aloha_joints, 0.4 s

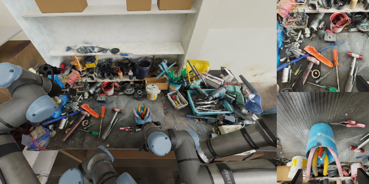R joints 3 -50 -140 -72 50 -100, 290 -48 239, 63 15 -76, -18 98 4, 88. L joints -43 -53 -111 -86 70 41, 370 370 421, 47 1 -88, 2 -100 0, 87. Camera -42 -29 923, 65 2 -76, 1 -100 -2
[-0.759, -0.917, -1.934, -1.496, 1.228, 0.724, 0.99, 0.058, -0.872, -2.444, -1.254, 0.879, -1.739, 1.00]

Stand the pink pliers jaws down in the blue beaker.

[-0.759, -0.917, -1.934, -1.496, 1.228, 0.724, 1.00, 0.060, -0.872, -2.442, -1.255, 0.878, -1.737, 1.00]
